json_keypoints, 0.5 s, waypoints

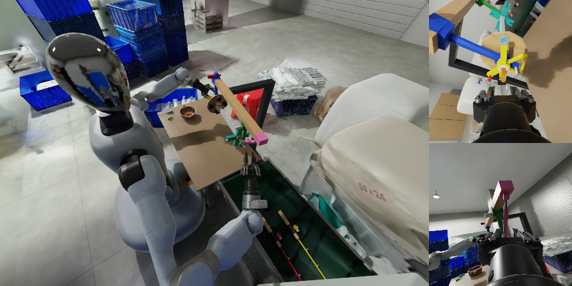R 452 -245 668, 47 80 37, 88 -40 -26, 28. L 593 300 599, 52 -78 -36, -50 7 -86, 43. Camera 75 -585 1304, 32 57 -76, 87 -49 0
{"right": {"points": [395.3, -341.2, 623.8, 431.1, -235.6, 674.2, 473.5, -255.0, 661.6]}, "left": {"points": [531.0, 393.4, 641.8, 577.5, 302.5, 571.3, 609.2, 298.3, 626.0]}}

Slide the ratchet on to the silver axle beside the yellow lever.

{"right": {"points": [395.2, -341.0, 623.6, 431.1, -235.4, 674.1, 473.4, -254.8, 661.5]}, "left": {"points": [517.1, 465.1, 595.3, 579.7, 433.4, 492.9, 615.5, 411.6, 541.5]}}
